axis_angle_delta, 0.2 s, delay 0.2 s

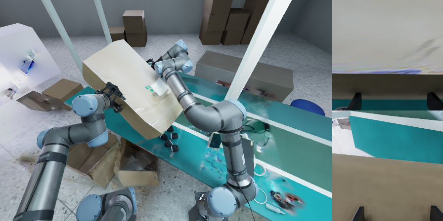R 736 50 427, -4 76 -65, -41 -60 -69, 88. L 478 224 448, 75 1 -66, -47 -69 -55, 88. Camera -92 -45 989, 66 -3 -75, -5 -100 -1

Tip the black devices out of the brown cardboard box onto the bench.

right position: -0.1 1.2 -0.8; rotation: -0.56 0.43 -0.71 5.2
left position: 1.7 2.6 -0.9; rotation: -0.58 0.36 -0.74 5.2
